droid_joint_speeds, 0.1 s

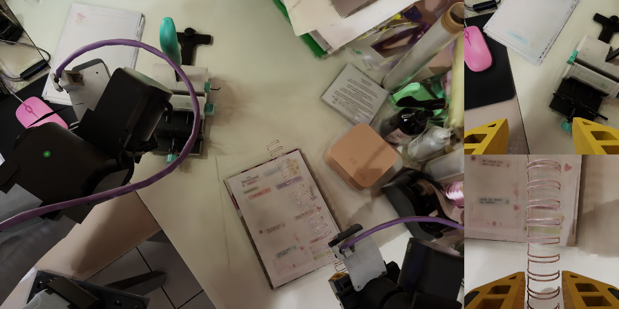R joints -1 51 34 -59 -15 -41, 165 -190 84, 25 25 -93, 67 -74 -2, 24. L joints -18 75 68 -62 -27 -50, 292 211 194, 45 33 -83, 60 -80 0, 45. Camera 156 4 758, 23 5 -97, 23 -97 0

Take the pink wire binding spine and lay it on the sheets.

[1.03, 0.13, 0.10, 0.18, 0.31, 0.89, 0.86, -0.02, 0.13, 0.11, -0.12, 0.09, -0.11, 0.50]
